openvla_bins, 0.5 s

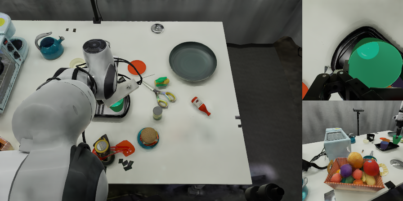R -159 -5 956, 2 46 89, -80 54 -27, 77. Camera 974, 0 -45 -89

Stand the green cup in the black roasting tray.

128 135 141 126 126 124 108
